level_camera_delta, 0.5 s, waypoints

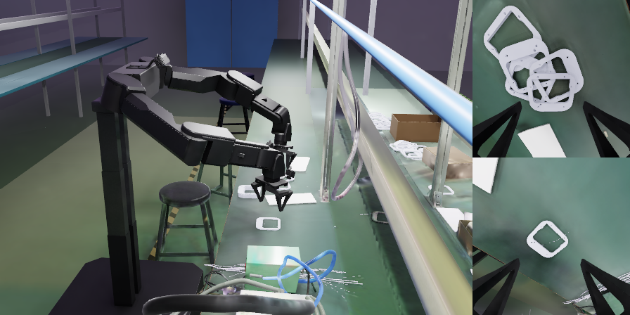R 122 724 1519, 0 100 0, 63 0 -77, 99. L 186 761 1994, -10 98 -20, -81 4 59, 99. Camera 809, 0 34 94, 100 0 0

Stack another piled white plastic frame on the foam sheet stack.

R499502501501500501501 L500531498504500498501
